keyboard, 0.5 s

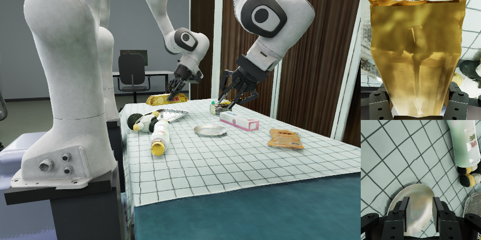R 150 134 713, -50 80 32, -74 -59 32, 25. L -58 170 1009, -52 80 -31, 41 -8 -91, 49. Camera 280, 0 26 96, 100 1 0

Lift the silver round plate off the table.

R> d13 f33 w26 i1 e7 j7 L> a49 f7 w30 k1 q12 l1
